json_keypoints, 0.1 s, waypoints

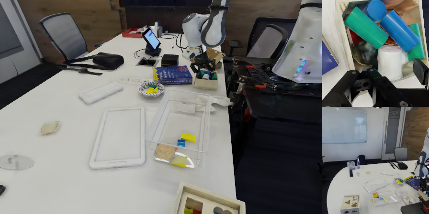R 342 -140 75, -37 -20 -91, -92 22 33, 57. Camera 415 783 510, 17 -78 -60, -98 -21 0
{"arm": {"points": [386.9, -115.3, 183.8, 377.7, -148.1, 62.5, 306.7, -131.5, 87.9]}}

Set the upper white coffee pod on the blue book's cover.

{"arm": {"points": [387.1, -115.7, 168.7, 380.9, -146.6, 46.5, 308.5, -129.6, 70.9]}}
